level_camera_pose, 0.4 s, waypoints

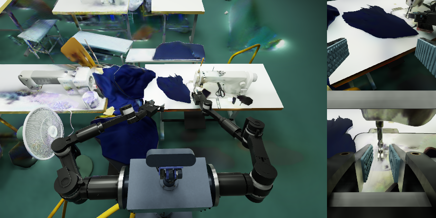R 307 1202 981, -6 41 91, 100 0 6, 23. L -15 1062 750, 42 53 74, 89 -8 -45, 84. Camera 1234, 2 84 55, 100 -2 0
R577801495494541591600500506023 L496766438542553574589492455084

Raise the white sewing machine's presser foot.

R576804502494541591600500507024 L496766438542552574589492455084
